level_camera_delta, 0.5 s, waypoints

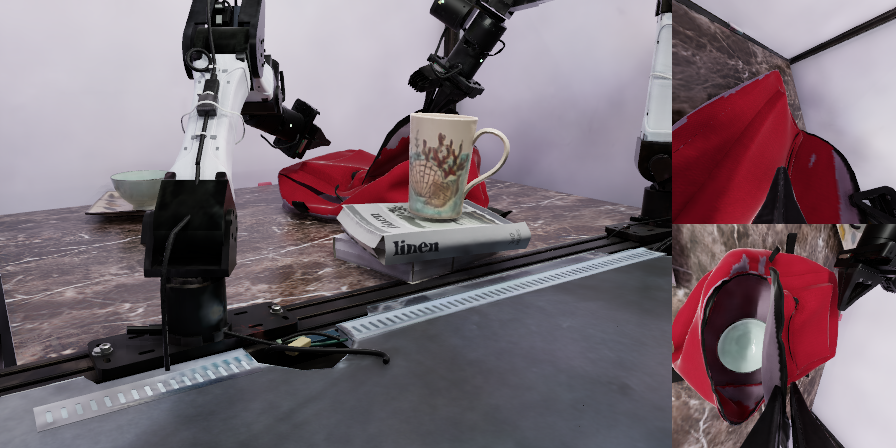R 174 78 1125, -49 83 27, -60 -55 58, 11. L -24 139 1202, 64 37 68, 50 -87 -1, 0. Camera 269, 0 25 97, 100 1 0

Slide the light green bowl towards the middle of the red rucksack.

R496507508482496475489 L500500500
